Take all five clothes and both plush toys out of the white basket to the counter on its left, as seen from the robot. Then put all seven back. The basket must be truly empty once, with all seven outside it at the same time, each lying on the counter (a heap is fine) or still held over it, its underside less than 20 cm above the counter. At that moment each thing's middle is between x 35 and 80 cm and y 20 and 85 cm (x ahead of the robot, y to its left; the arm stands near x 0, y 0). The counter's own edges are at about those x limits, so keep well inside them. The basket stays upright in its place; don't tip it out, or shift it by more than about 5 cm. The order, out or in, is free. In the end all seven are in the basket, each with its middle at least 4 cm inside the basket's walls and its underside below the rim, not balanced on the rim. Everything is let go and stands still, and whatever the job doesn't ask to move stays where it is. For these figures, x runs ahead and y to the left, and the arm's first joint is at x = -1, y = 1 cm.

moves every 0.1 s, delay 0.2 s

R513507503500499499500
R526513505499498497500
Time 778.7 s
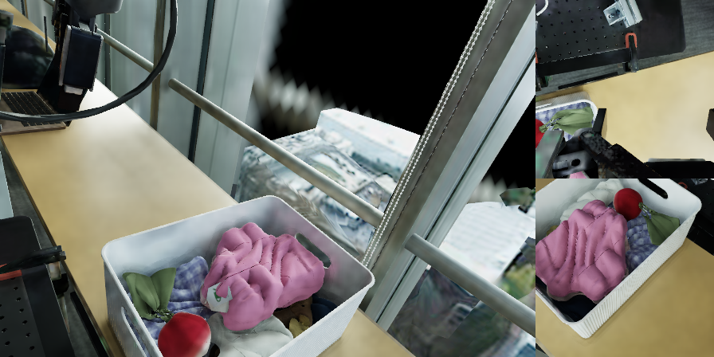C528 R439545355473596509449477583088e367456275

R538520507499497496500
R546523507498497496500
R550523508498496497500
R553521508498496496500
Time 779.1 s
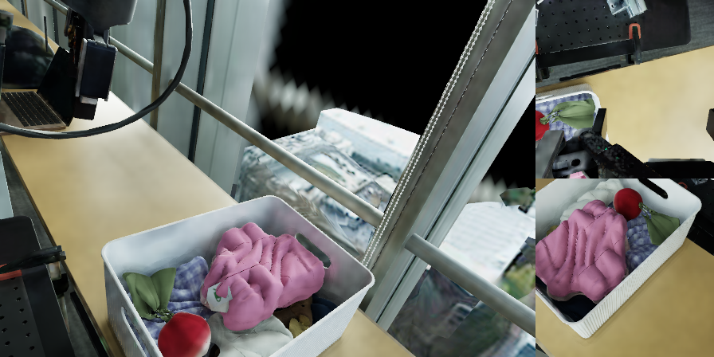C528 R445549357476597509447479582088e371455278

R554521509497496496500
R554520509497496496500
R554520509497496496500
R554520509498496496500
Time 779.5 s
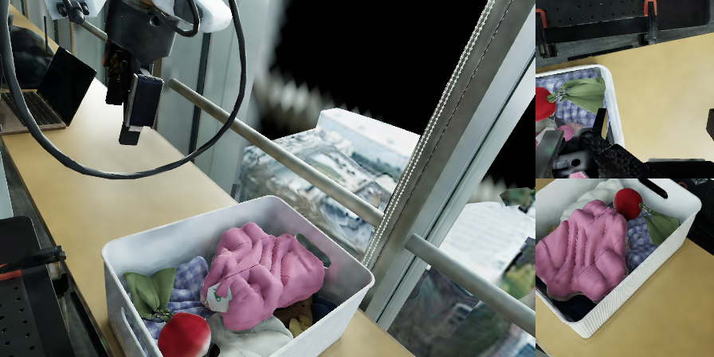C528 R458556360480598508444482581088e380455285

R554521508498495496500
R554521508498495496500
R554521508497495496500
R554521509497496495500
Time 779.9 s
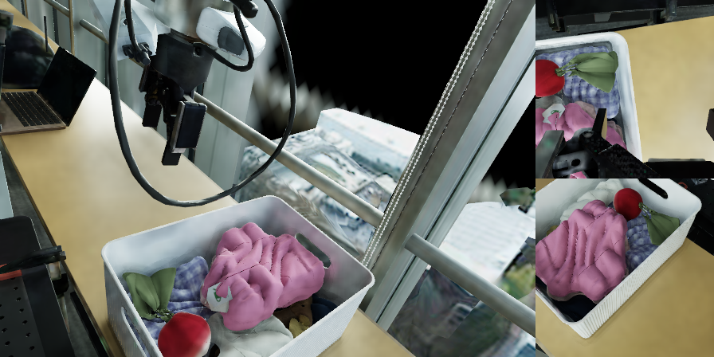C528 R470563363484598506441485579088e390456293

R555521509497496495500
R555521509498496495500
R555521509498496496500
R555522509498496496500
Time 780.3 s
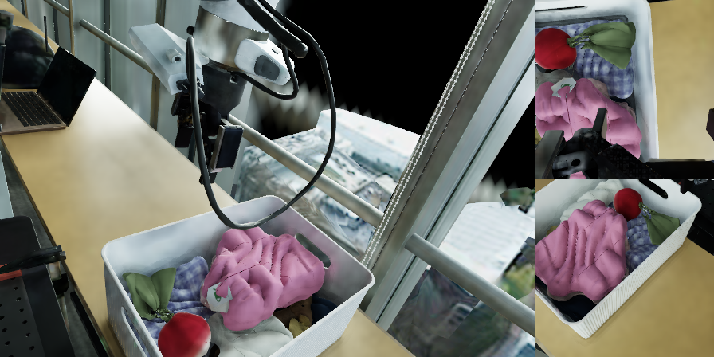C528 R483569367488599504438489578088e399459301

R555522509498495495500
R555522509497495495500
R555523509497495495500
R555523509498496495500
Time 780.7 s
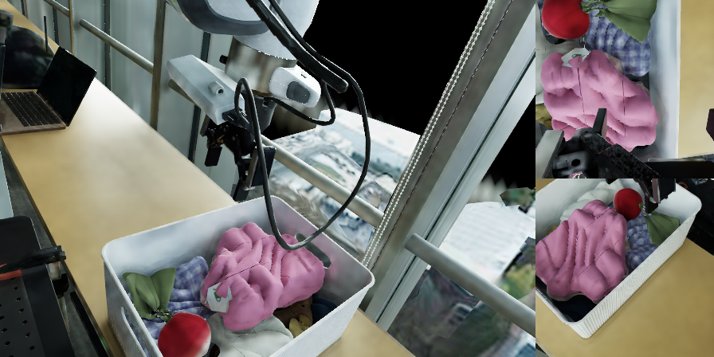C528 R496576369492600503436492576088e408464307

R552523508498496496500
R547521507498496496500
R541518506498496496500
R531512505498497497500
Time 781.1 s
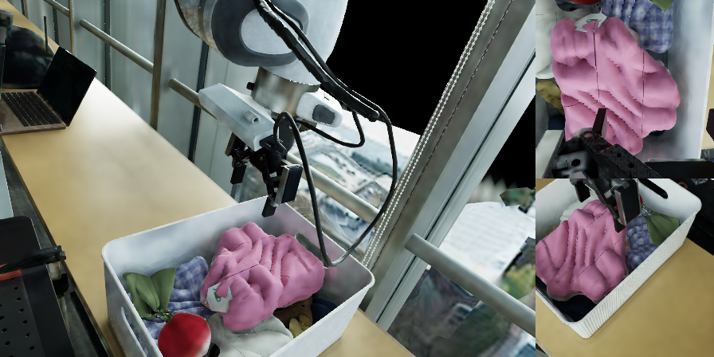C528 R508583372495600502434496575088e416469313

R526509504499497498500
R523508502499498498500
R522507501499498498500
R521507501499498498500
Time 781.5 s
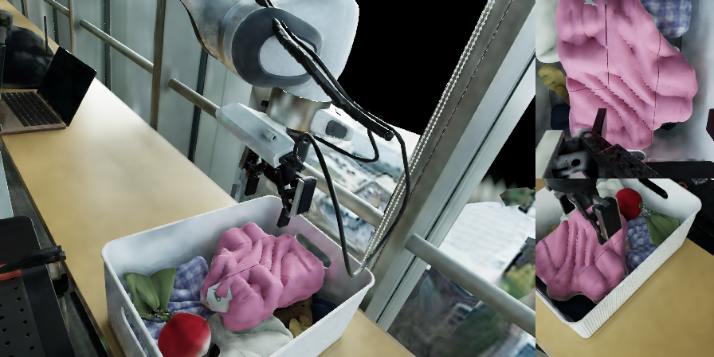C528 R513587374497600501432497574088e421474316

R520507501499498498500
R519506501499498497500
R519506501499498497500
R518506500499498498500
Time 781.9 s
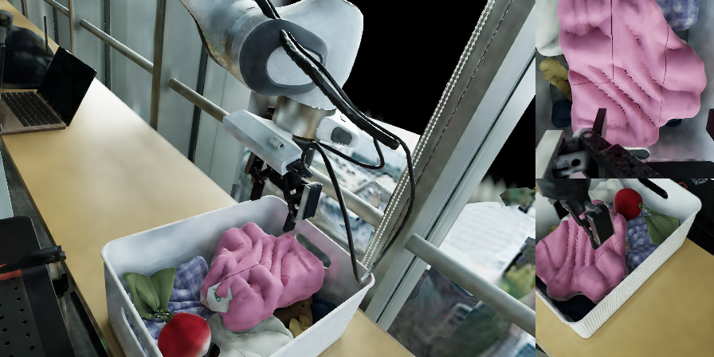C528 R516590375498600501432498574088e423476317

R516504500499498498500
R514502499
R512500499
R511499499
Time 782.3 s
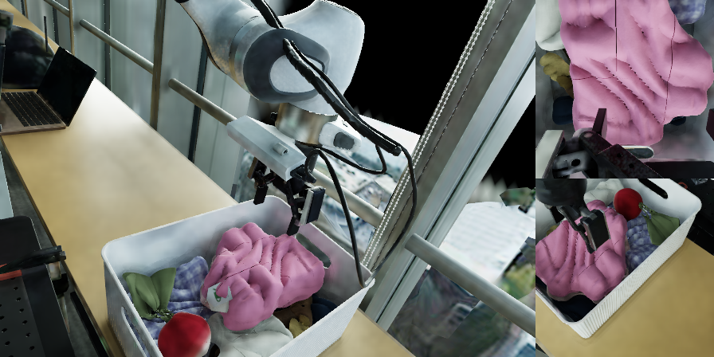C528 R518591375499600501432498573088e424477318

R511498498
R510498498
R509499499
R506500499
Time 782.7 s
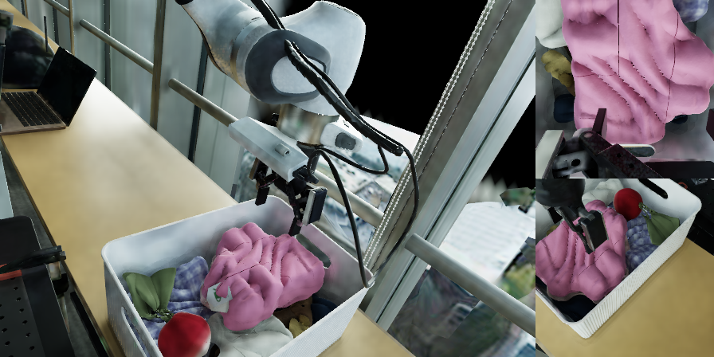C528 R519591375500600501431499573088e425478318

R503501500
hold
hold
hold
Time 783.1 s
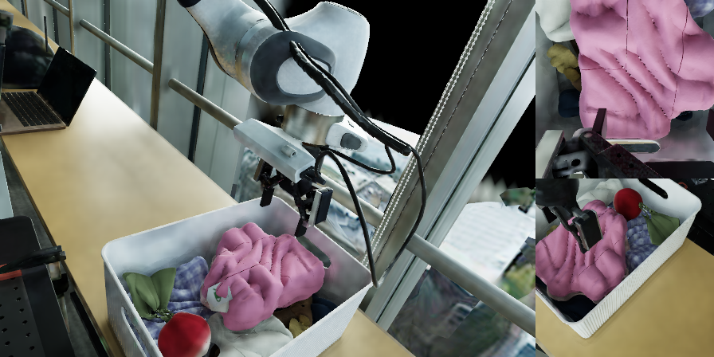C528 R521591375500600500431500572088e426479319

R498499500
R498499500
R498499500
R498499500
R498499500
R498499500
R498499500
R498499499
R498499500
R498499500
R498499499
R498499499
R498499499
R498499500
R499513503
R501527506500502501500
R501540506
R503547507500503500500
R506541508501503499500
